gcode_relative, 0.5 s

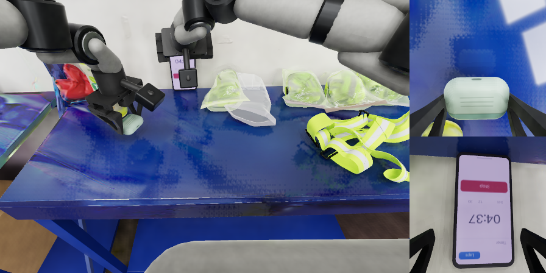R 618 122 120, 70 9 -71, -12 99 1, 89. L 427 250 50, -1 -1 -100, -91 41 0, 60. Base. Camera 66 62 356, 71 2 -71, 0 -100 -3

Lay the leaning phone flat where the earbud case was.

T1 G91 G1 X4.3 Y10.0 Z-6.1 A0.1 B0.2 C-3.4 S89.2
T2 G91 G1 X-11.3 Y17.2 Z13.5 A0.0 B-0.2 C-2.2 S18.6
